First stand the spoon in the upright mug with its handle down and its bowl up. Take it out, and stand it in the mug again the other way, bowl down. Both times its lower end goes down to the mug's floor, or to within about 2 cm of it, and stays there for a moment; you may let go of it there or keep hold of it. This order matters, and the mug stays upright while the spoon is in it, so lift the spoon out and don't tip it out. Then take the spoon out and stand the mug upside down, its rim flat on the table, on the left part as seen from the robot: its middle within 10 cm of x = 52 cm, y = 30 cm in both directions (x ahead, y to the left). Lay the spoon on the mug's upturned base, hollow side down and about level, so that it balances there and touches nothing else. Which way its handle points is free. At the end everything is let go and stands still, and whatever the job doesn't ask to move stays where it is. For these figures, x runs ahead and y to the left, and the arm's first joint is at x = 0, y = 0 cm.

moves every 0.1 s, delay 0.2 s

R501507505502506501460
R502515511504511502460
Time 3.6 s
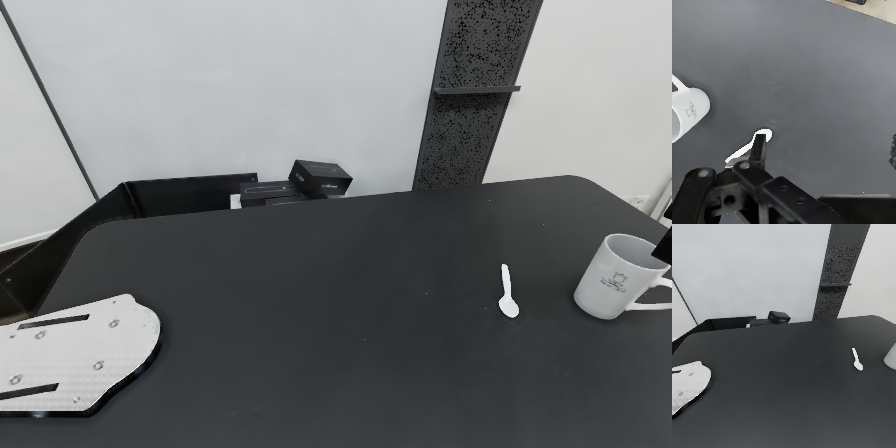C539 R571542297512599504415513449087e628433203

R504526520505515503463
R506535526505516503473
R508539530505515502483
R508541533505515501492
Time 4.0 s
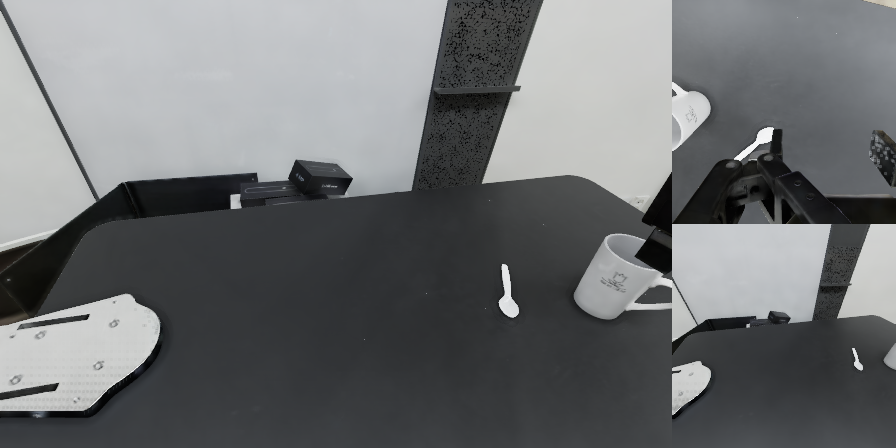C539 R572549302509599507409511461052e626433208

R507542533506515501500
R506541533506515501500
R505541532505515502500
R504541532505515502500
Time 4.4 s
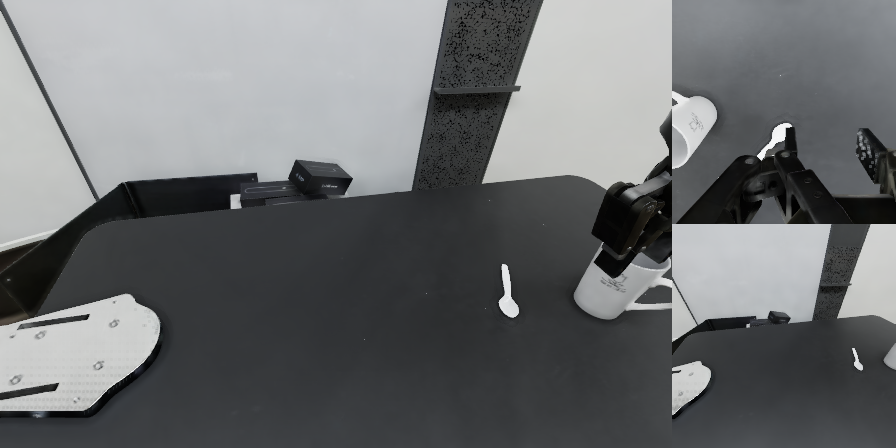C539 R574559309509599510404511474048e623433217

R504540532505514502500
R503540533505514502500
R502540535505515503500
R502540535505515503500
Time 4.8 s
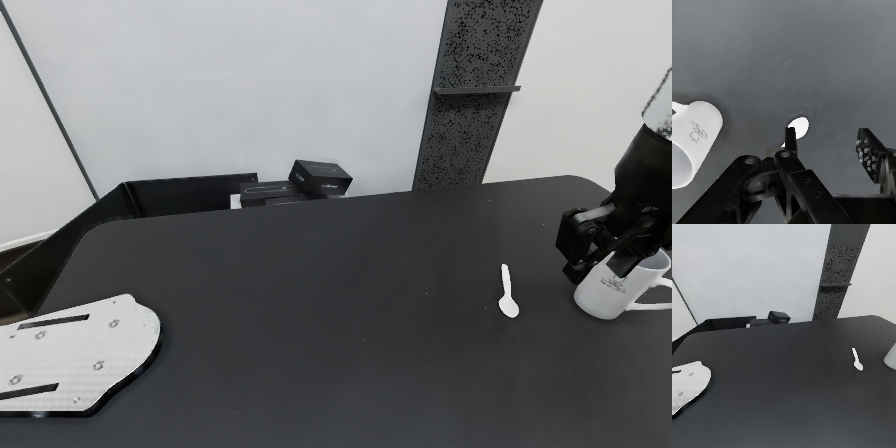C539 R576571317509599513401510488048e620435230

R502541536505515503500
R503542536505515503500
R502542536505515503500
R500531527504510502500
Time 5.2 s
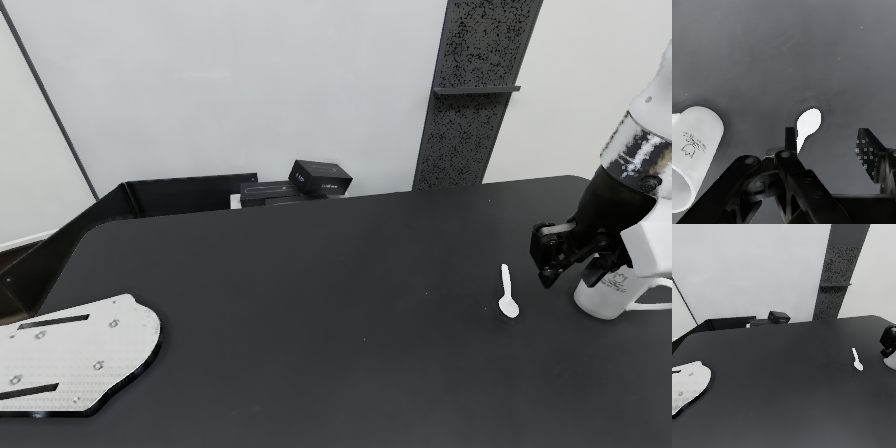C539 R578583325508598517400508503048e618439243

R498528524503509502500
R497525522504509502500
R498523521504509501500
R499521519504508501500
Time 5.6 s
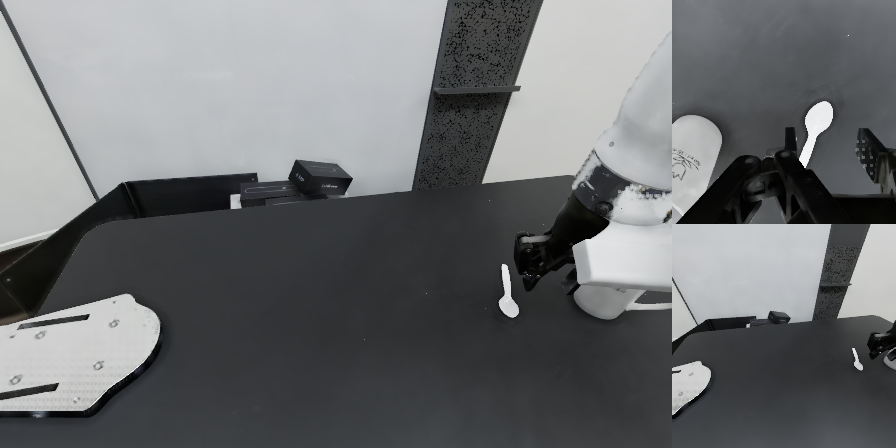C539 R579592331508598519401505515048e615444254

R498519517503506501500
R498515516503505501500
R498511513503504501500
R498509512503505501500
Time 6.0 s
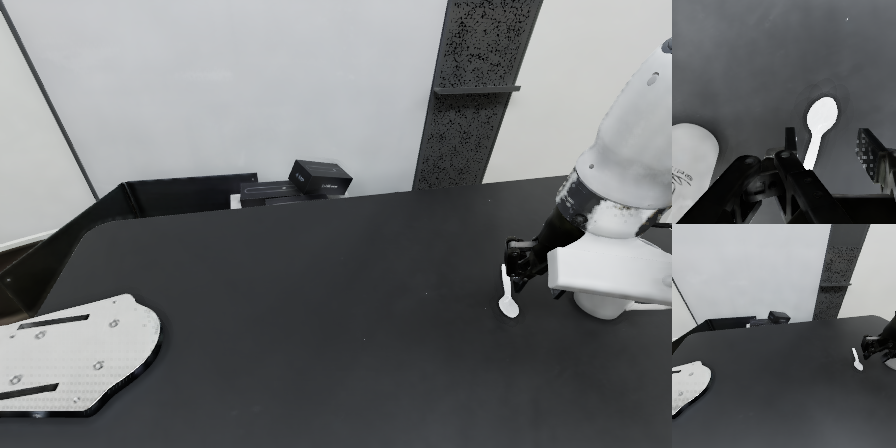C539 R579598334508598520402504522048e613448259

R499508510503506501500
R499508510504507501500
R499509510504508501500
R499509509504507501500
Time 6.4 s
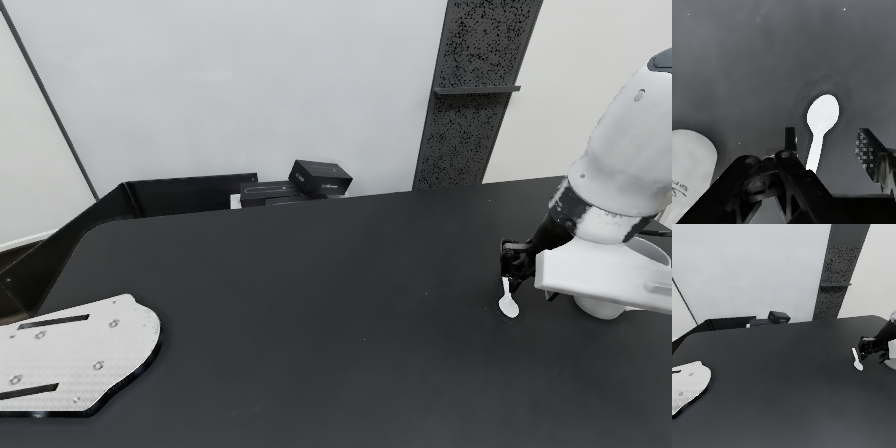C539 R579601336508597522404502528048e611450261

R498506508503505501500
R498504507502502500500
R498502507
R499500507
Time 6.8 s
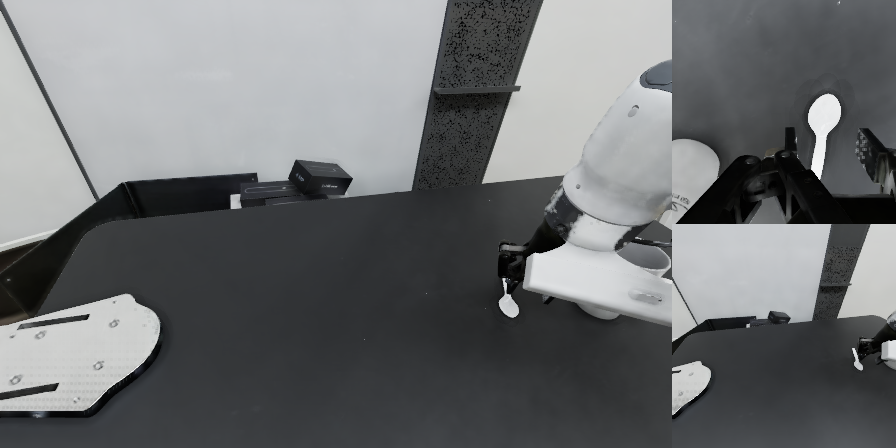C539 R579602337509597523406501533048e610451262

R499500506
R499500505
R499501504
R499501503
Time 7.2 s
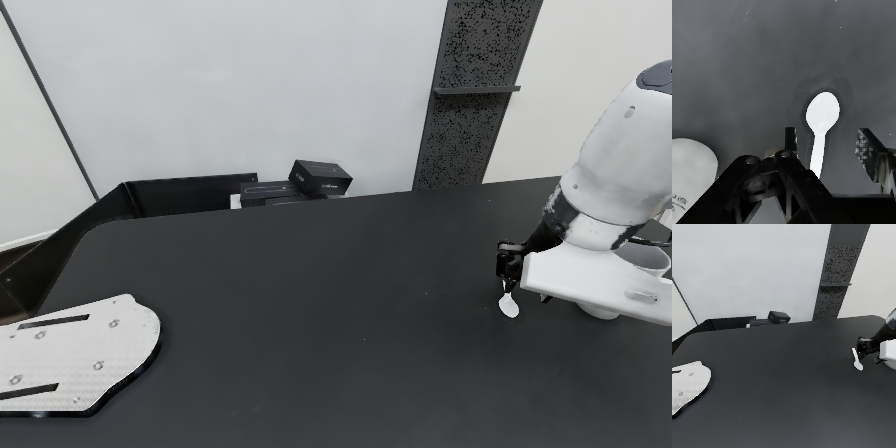C539 R579602338509597524406501533048e609451262

R500501502
hold
hold
hold
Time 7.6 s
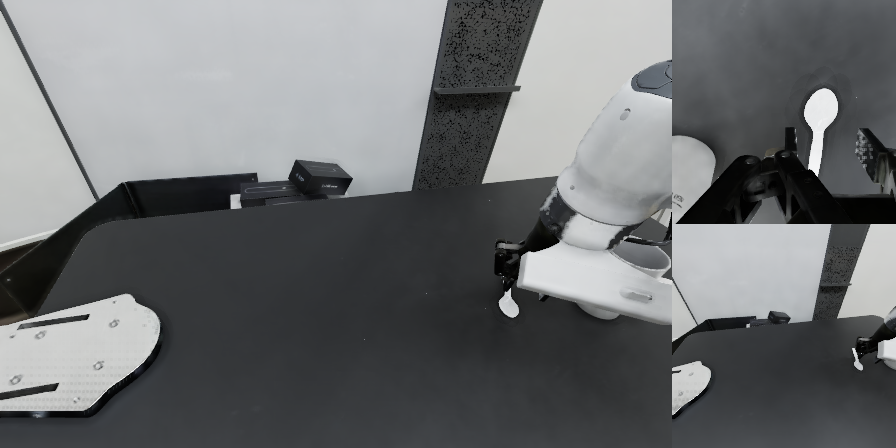C539 R579603339509597524406501533048e609452263

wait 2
R499511502500500501506
R499521504500500501506
R500521504500500500505
R499524506
R498522507
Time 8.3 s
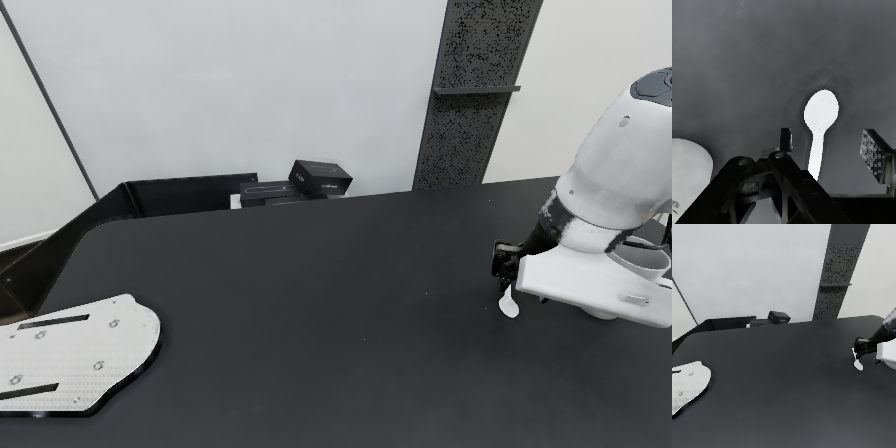C539 R579606339509597524406500533055e608454265

R497520507
R498518507
R498513505
R499510505
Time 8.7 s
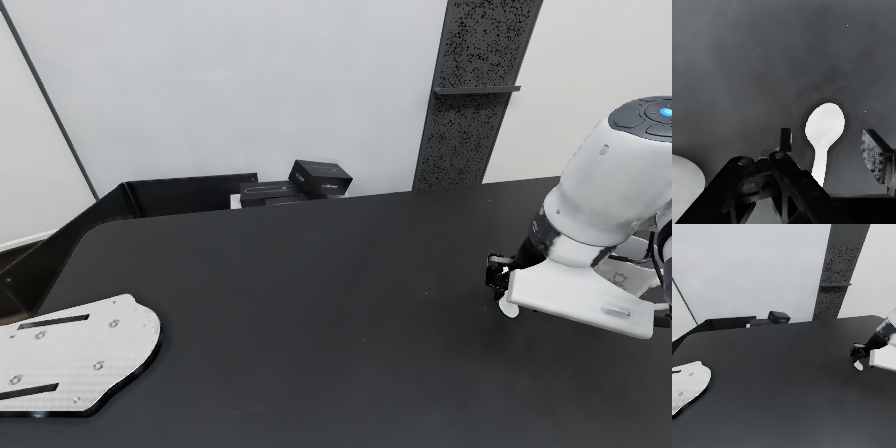C539 R579612340509597524406501533055e605458268

R499509504
R500509504
R500509503
R500509502
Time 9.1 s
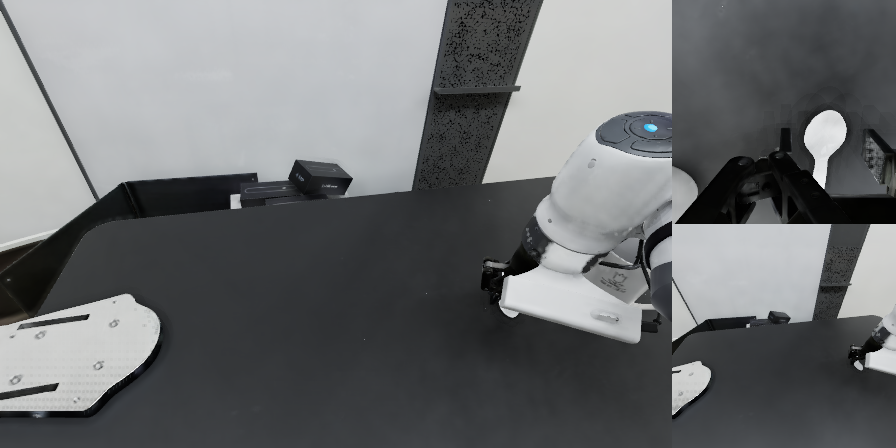C539 R579615341509597524406501533055e603461270

R500508502
R499506502
R499503502
R499501502
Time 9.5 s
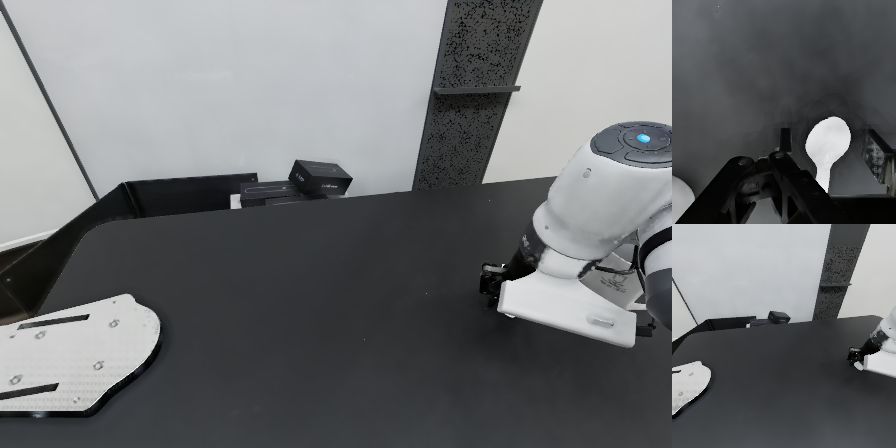C539 R579617341509597524405501533055e602462271

hold
hold
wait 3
R500500500500501500460
R500501500500501500460
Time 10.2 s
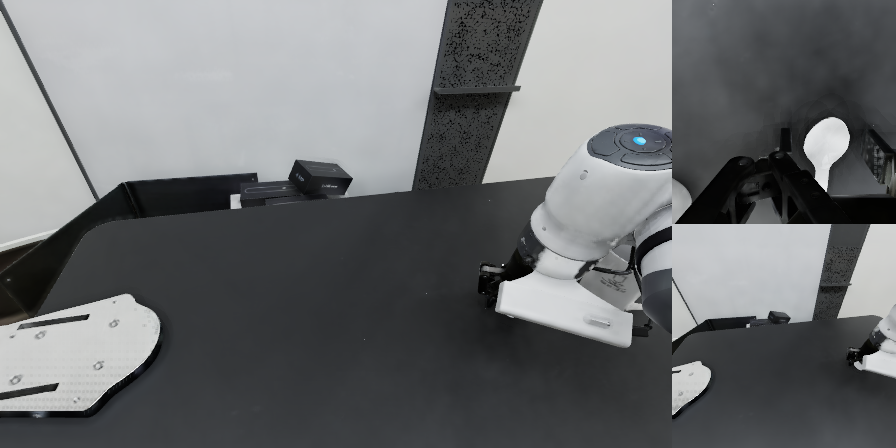C539 R579617342509597524406500533053e602463271

R500501500500500500460
R500500500500500500460
R502501499500500500469
R502501499500500500471
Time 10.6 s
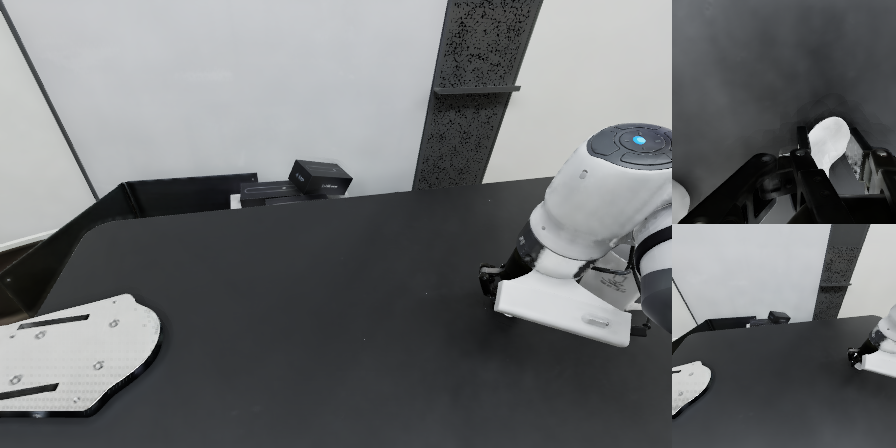C539 R578617342509597524406500533031e602463271

R502501499500500500470
R501501498500500500471
R501501498
R501501498
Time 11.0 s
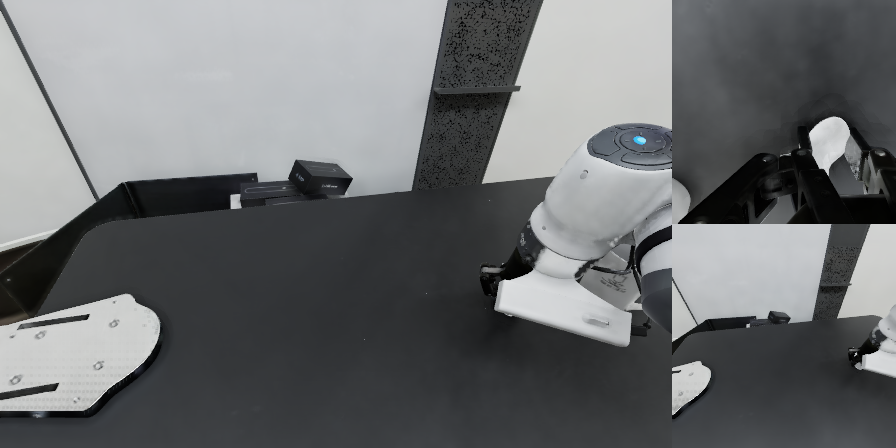C539 R579617342509596525406500533031e602463271

R501501498
R501501498
R501489498
R501477498
R503469498495495497490
R505463497490490495490
R511455497485485493490
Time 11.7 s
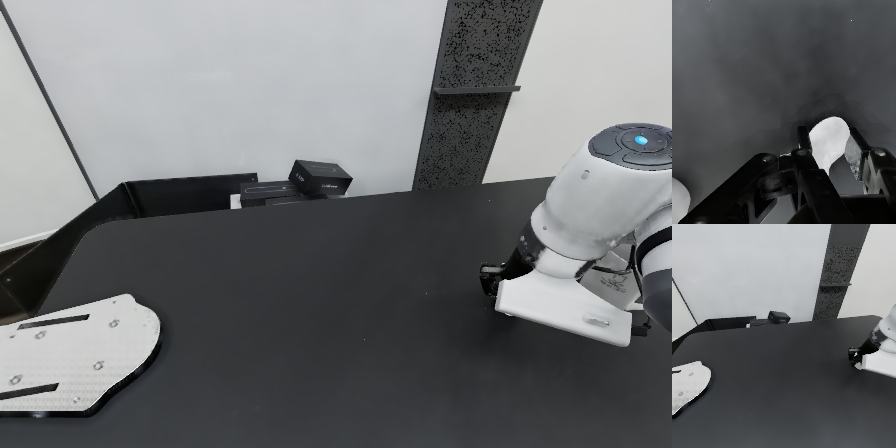C539 R578616342509597525405500532031e604462271

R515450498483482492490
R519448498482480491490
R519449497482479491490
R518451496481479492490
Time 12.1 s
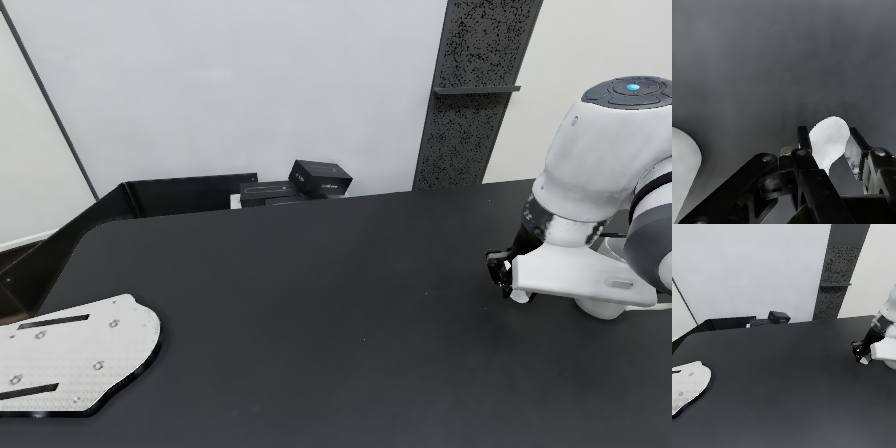C539 R582606343514598512402512517031e612457269

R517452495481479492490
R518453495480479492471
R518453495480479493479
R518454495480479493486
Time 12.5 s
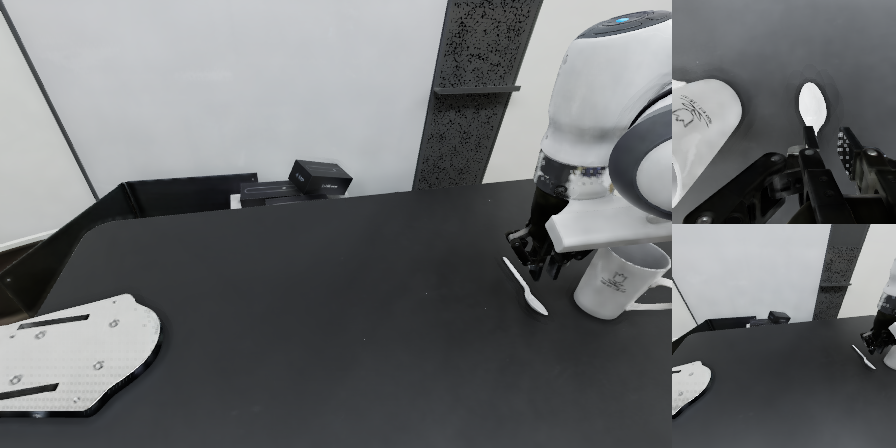C539 R589595343523597500403523494014e617453266

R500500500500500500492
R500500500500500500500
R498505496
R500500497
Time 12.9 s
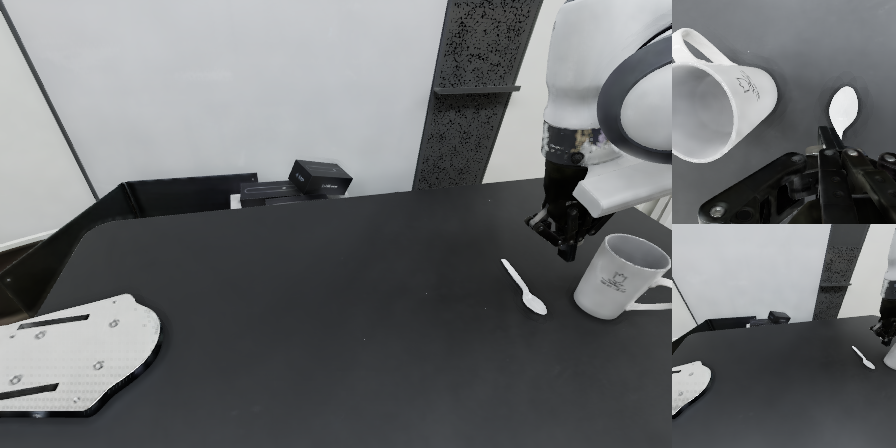C539 R593590344529596494405527483000e618452266

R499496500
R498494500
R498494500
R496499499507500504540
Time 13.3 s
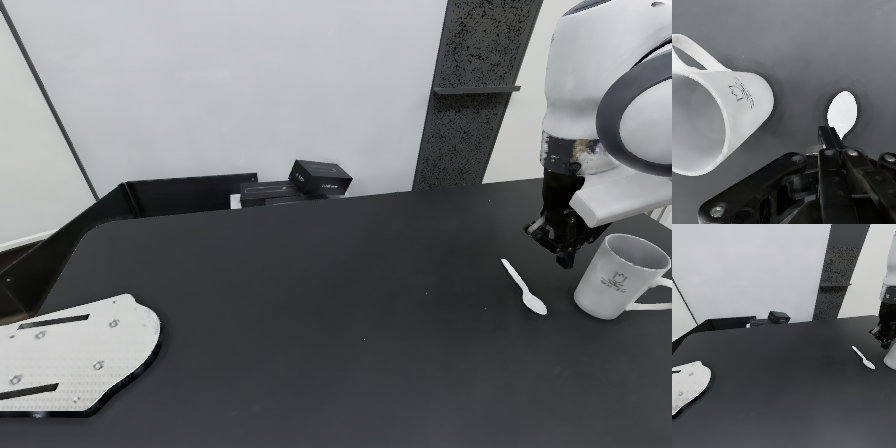C539 R593591343529596494405527483000e618452266

R495504497513501508540
R497511492515503510540
R501513486513503509536
R502512485511503507527
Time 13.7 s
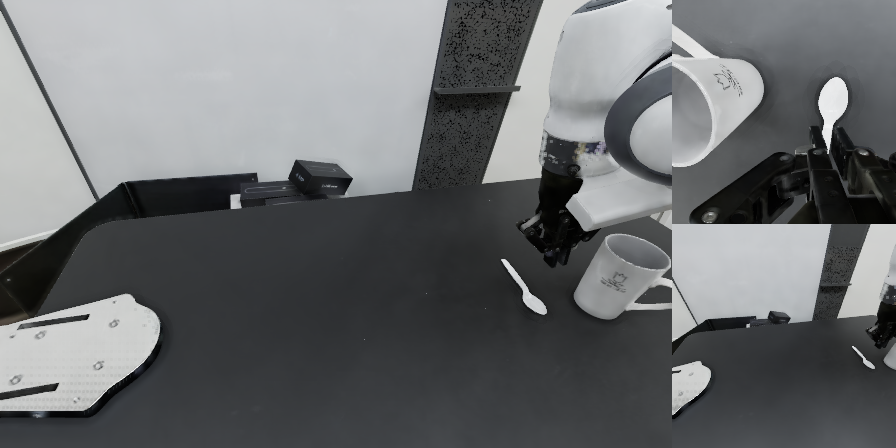C539 R590594345521598505403522486027e619451265

R502509487509503505517
R501506490507503504508
R500503492506502503500
R500503494508502505500
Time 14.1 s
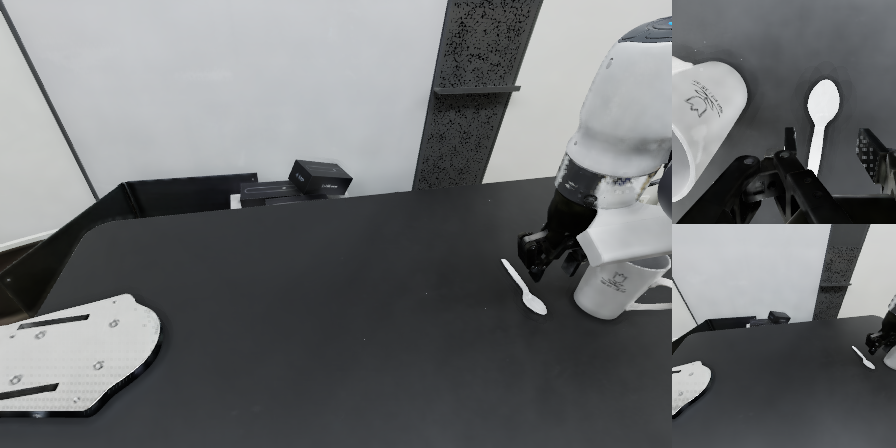C539 R590598342516598513402517489049e619451264

R501504495511503507500
R502505494513504508500
R503503493509503506500
R502500493504502503500
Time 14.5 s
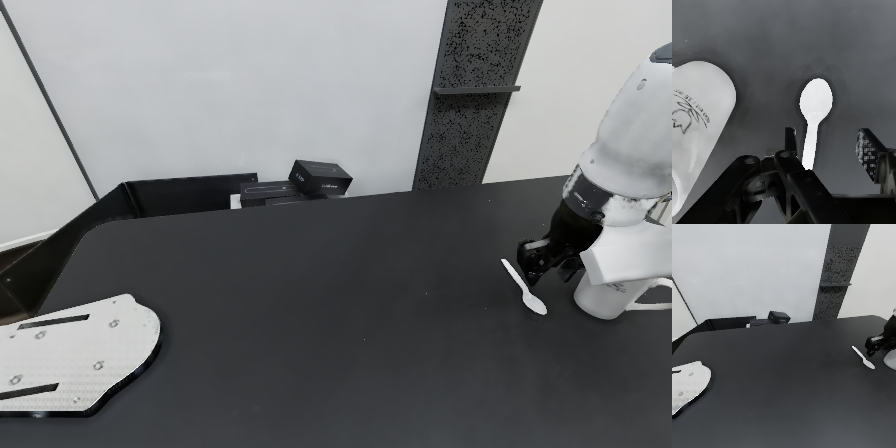C539 R589601342509597524401511492049e618451264

R501498496
R501497498
R502496499
R502497499
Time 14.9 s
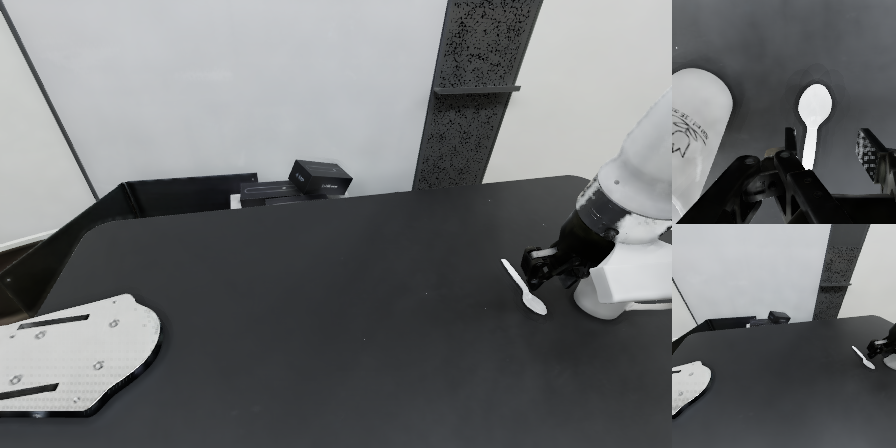C539 R589601341507596526401509493049e617451264

R502497499
R502497498
R501498498
R501499498
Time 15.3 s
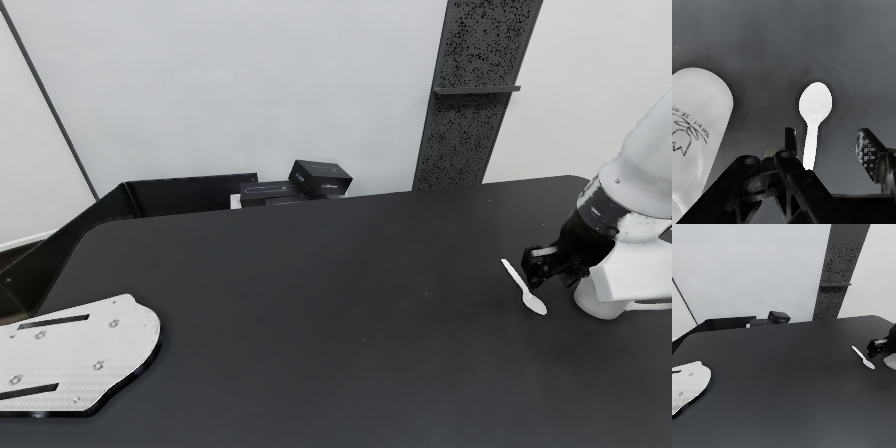C539 R589601341507596526401509494049e617451264

hold
hold
hold
hold
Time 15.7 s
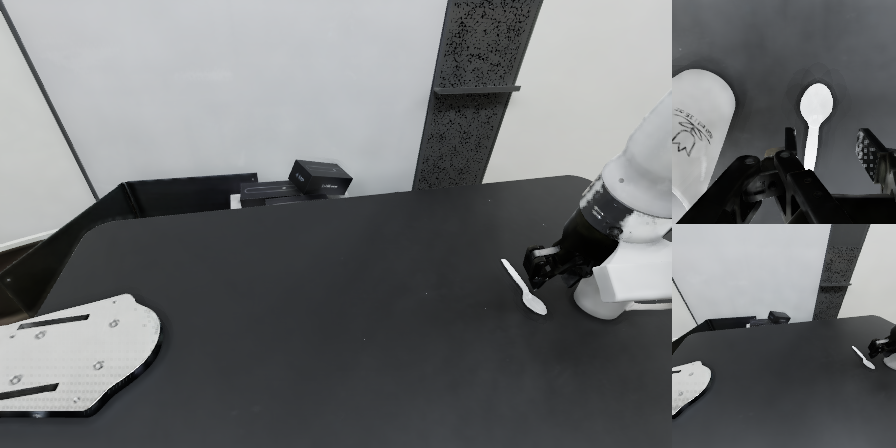C539 R590600341507596526401509494049e617450263

hold
R501513503500501500506
R501524504500501501506
R500525505500501501505
R499531507
R498531510
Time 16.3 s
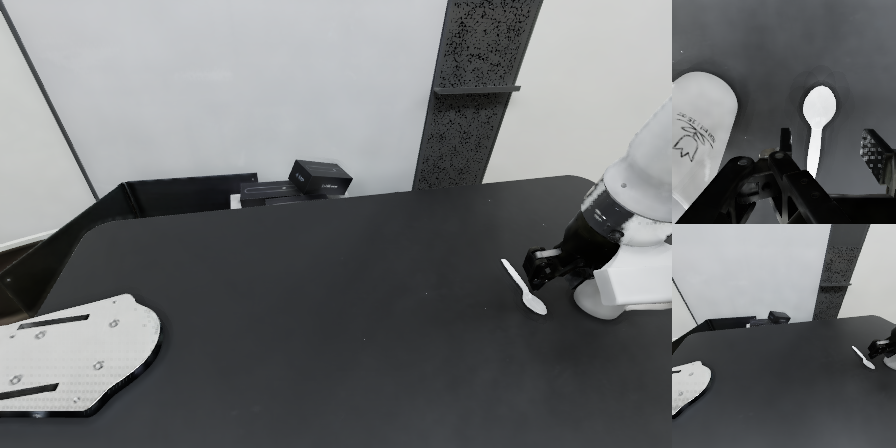C539 R591603340507596526401509495055e615452265

R498531512
R497529512
R497524512
R497521511
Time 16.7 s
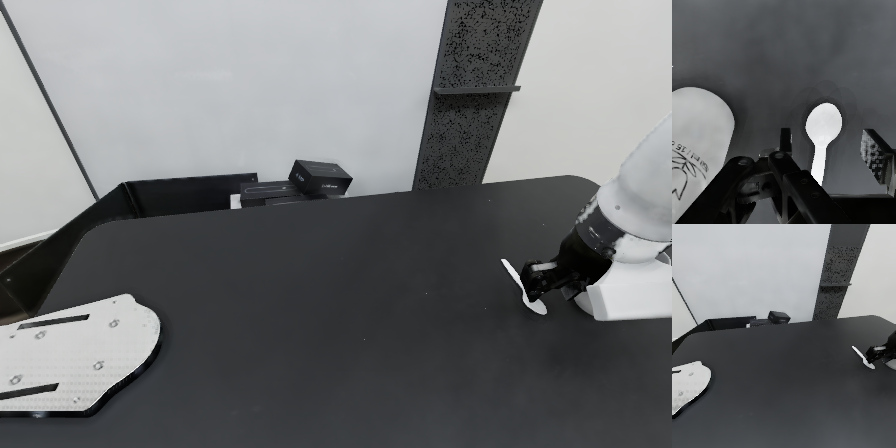C539 R591609340507596526400509496055e613455268

R497519511
R498519510
R498518510
R497518509
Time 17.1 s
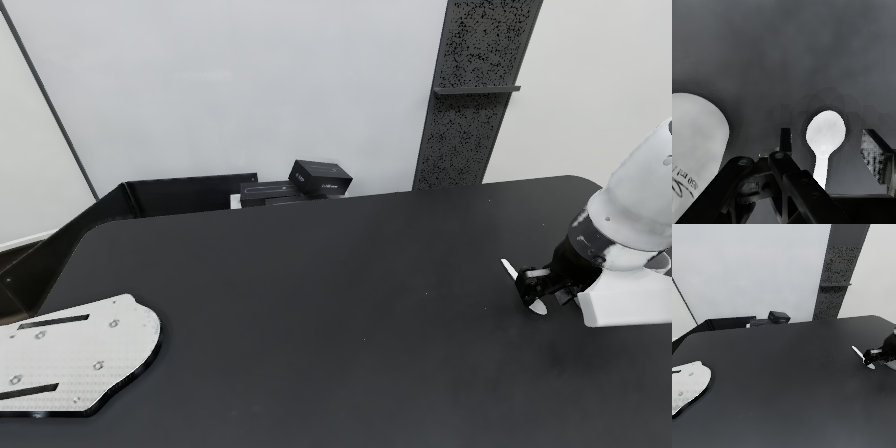C539 R591612341507596526400509496055e611458270

R497517509
R497515508
R497513508
R498511508
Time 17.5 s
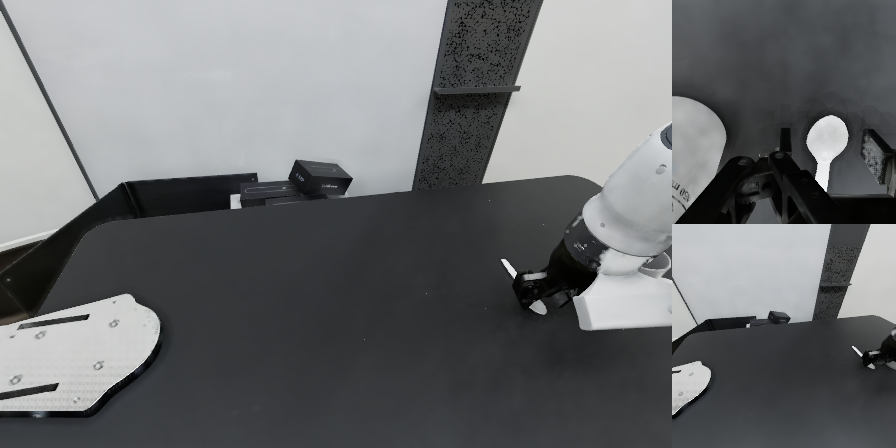C539 R591614342507596526400509496055e610460272

R498510508
R498509507
R498509507
R498509506
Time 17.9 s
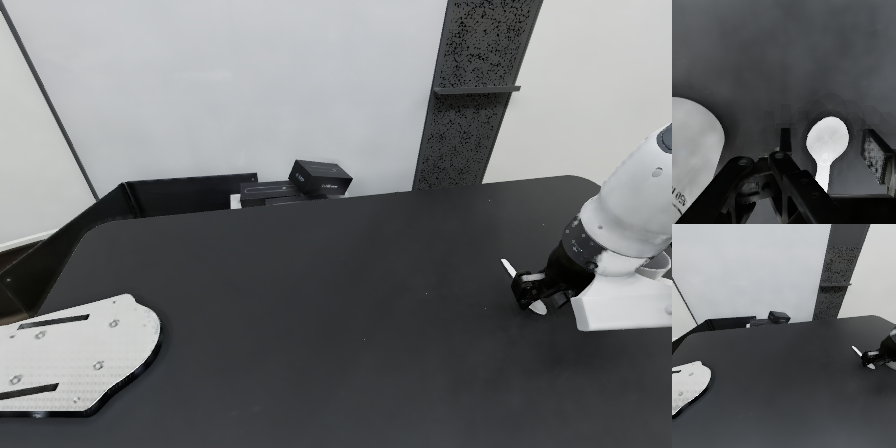C539 R591615342507596526400509496055e610461272

R498507504
R499504502
hold
hold
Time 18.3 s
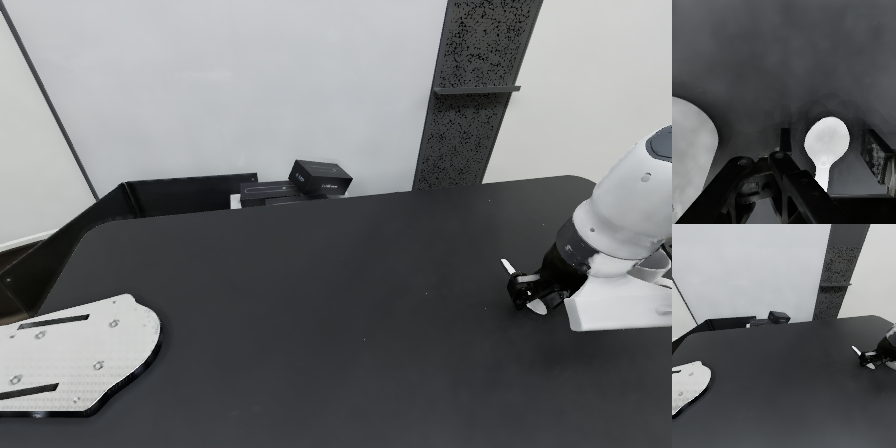C539 R590617344507596526400509495055e609462274

hold
hold
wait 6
R500499499500501500460
R500499499500501500460
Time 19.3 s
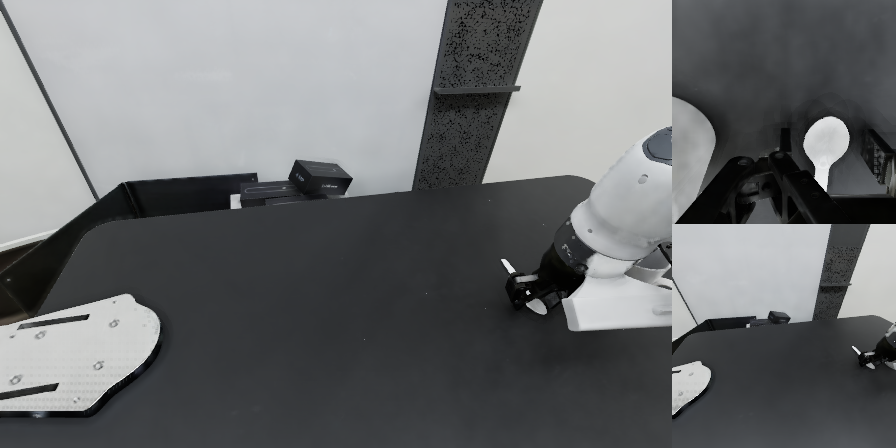C539 R590617344507596526400509495055e609463274

R501499499500501500460
R503500498499500499460
R504500498499500499469
R504501498499500499471
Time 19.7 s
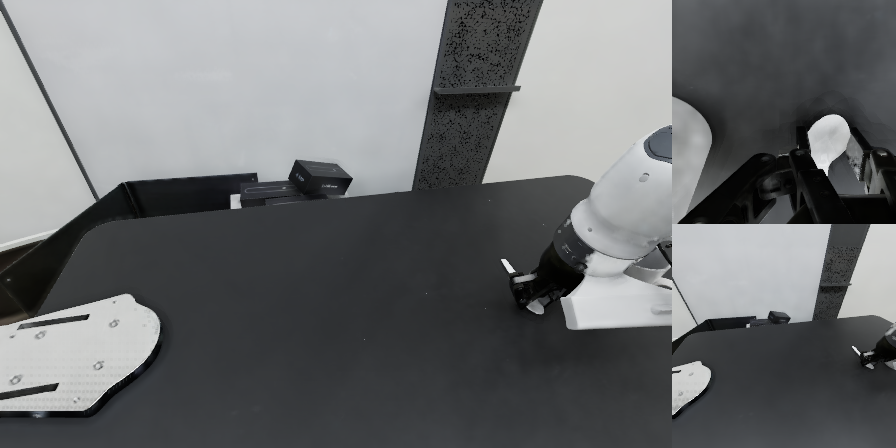C539 R590617344506596527400508496030e609463274

R504501498499500499471
R504501498499500499471
R504501498
R503501498
R502501498
hold
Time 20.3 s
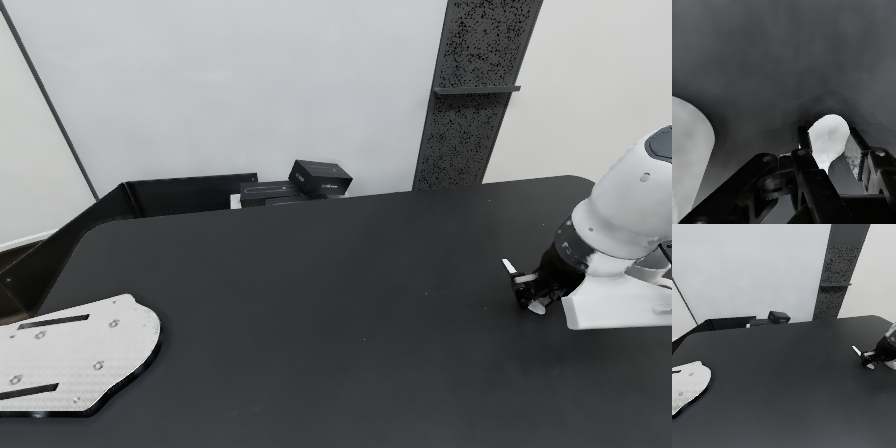C539 R590617344507596527400508496030e609463274

hold
hold
hold
hold
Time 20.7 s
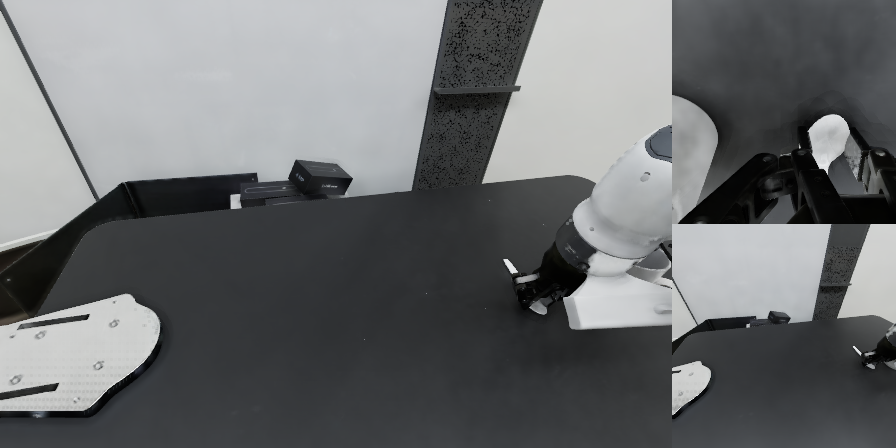C539 R591617344507596526400509495030e610462274

hold
hold
hold
hold
